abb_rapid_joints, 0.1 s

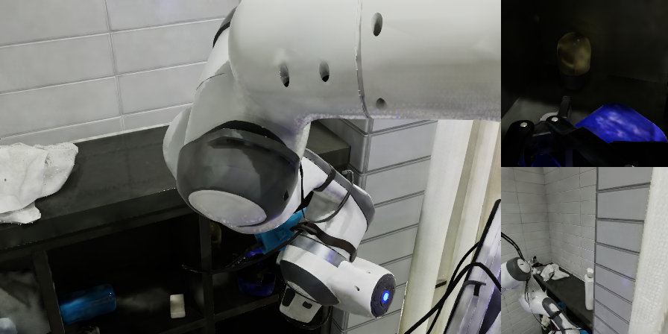R joints 10 99 -31 -98 -160 108 38, 502 -337 38, 88 -35 -33, -37 -93 1, 88. Camera 73 412 738, 43 -75 -51, -87 -50 0
MoveAbsJ [10.1,99.1,-30.8,-98.1,-160.4,108.1,37.6], vmax, fine, tool0;
g_MoveTo 88.0;

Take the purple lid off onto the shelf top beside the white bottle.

MoveAbsJ [12.1,95.5,-30.6,-103.8,-161.2,108.7,39.1], vmax, fine, tool0;
g_MoveTo 87.8;
